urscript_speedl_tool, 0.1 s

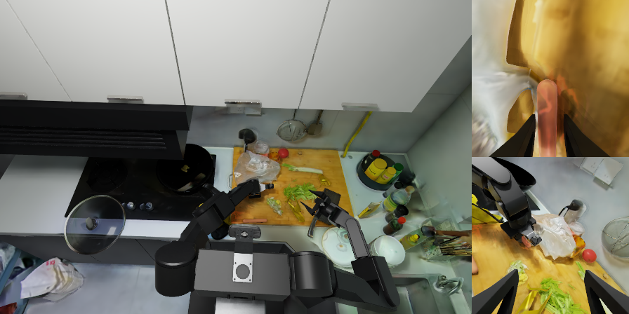R 346 1127 566, -66 26 70, 59 -40 71, 63. L 123 1358 728, 8 91 42, 13 41 -90, 27. Camera 1368, 1 82 57, 100 -2 0

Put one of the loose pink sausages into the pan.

speedl(in_tool([0.000, 0.000, 0.000, 0.00, 0.00, 0.00]), a=5) # right
rq_move(93) # right
speedl(in_tool([0.016, 0.008, -0.004, 0.00, 0.00, 0.00]), a=5) # left
rq_move(186) # left
